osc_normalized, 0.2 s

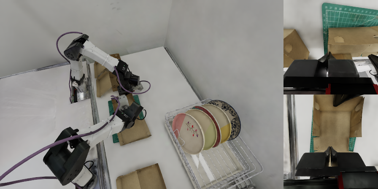R 252 -41 66, -6 66 -75, 100 6 -3, 2. L 268 119 50, 1 -6 -100, 4 -100 6, 2. Camera 253 -375 825, 16 51 -84, 95 -30 0

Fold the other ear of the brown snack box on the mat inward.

[-0.186, -0.009, -0.015, -0.002, 0.005, -0.003, 0.95, 0.001, 0.002, 0.000, 0.000, 0.000, 0.000, 1.00]
